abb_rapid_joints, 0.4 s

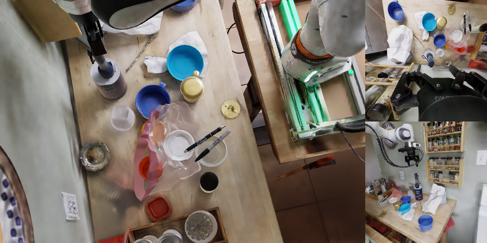R joints -11 4 8 -97 -1 102 -8, 590 -31 367, 0 -1 -100, -8 100 -1, 88. Camera 485 419 1195, -5 -24 -97, -98 21 0
MoveAbsJ [-10.6,4.3,7.9,-97.3,-0.6,102.2,-7.5], vmax, fine, tool0;
g_MoveTo 87.8;

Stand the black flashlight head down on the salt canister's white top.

Stop;
